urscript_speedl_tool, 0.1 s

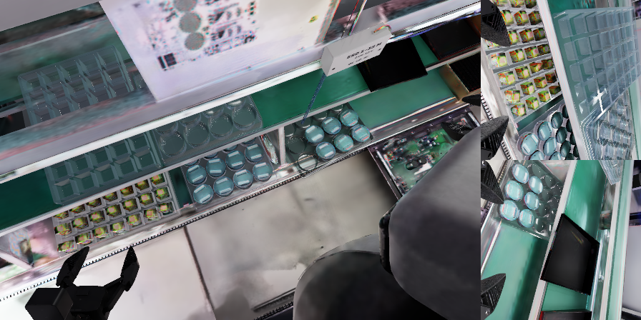R 530 630 331, -57 58 58, 71 -1 70, 92. L -297 663 6, -2 59 81, 100 3 1, 92. Camera 852, 0 95 30, 100 0 0

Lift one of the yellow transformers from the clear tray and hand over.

speedl(in_tool([0.000, 0.000, 0.000, 0.00, 0.00, 0.00]), a=5) # right
rq_move(0) # right
speedl(in_tool([0.000, 0.063, 0.159, 0.03, 0.12, 0.13]), a=5) # left
rq_move(0) # left
